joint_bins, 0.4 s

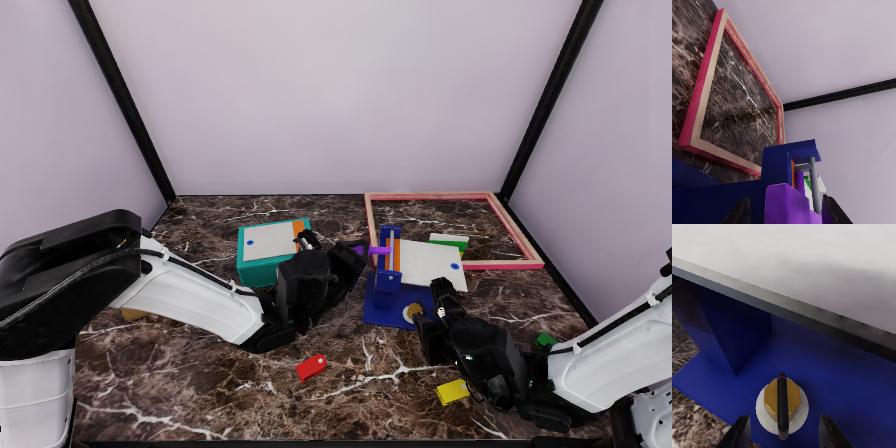R joints 66 94 13 49 39 21, 238 -177 56, 87 28 -41, 31 -95 0, 40. L joints -63 118 59 52 -29 -78, 321 -43 157, 83 -55 -12, -5 -28 96, 42. Camera -89 1 581, 76 1 -65, 0 -100 -1

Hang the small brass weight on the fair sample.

128 128 128 128 127 128 0 128 128 128 128 128 128 117
